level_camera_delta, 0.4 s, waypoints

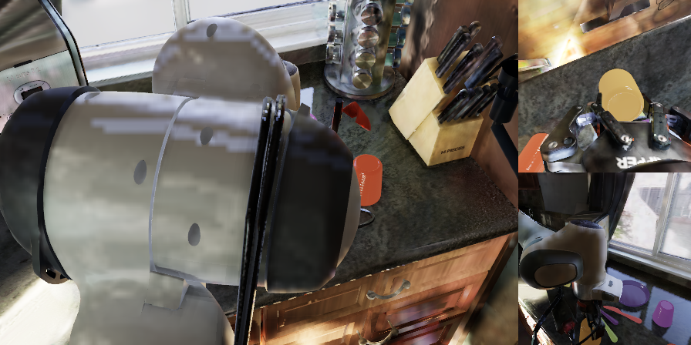R 12 785 612, -1 100 -3, -100 0 5, 63. Camera 860, 0 72 69, 100 0 0

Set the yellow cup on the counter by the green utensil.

R497511502503500499460
